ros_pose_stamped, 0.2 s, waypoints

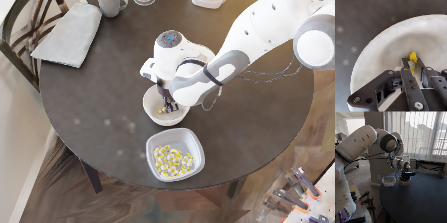R 651 107 28, 0 -1 -100, -91 42 0, 16. Camera 163 580 1082, 38 -37 -85, -69 -72 0
pose: {position: {x: 0.6514, y: 0.1073, z: 0.0278}, orientation: {x: 0.538, y: -0.843, z: 0.002, w: 0.002}}
gripper: {position: 0.0158}

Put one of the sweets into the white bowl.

pose: {position: {x: 0.6496, y: 0.1083, z: 0.0298}, orientation: {x: 0.537, y: -0.843, z: -0.002, w: 0.003}}
gripper: {position: 0.0004}
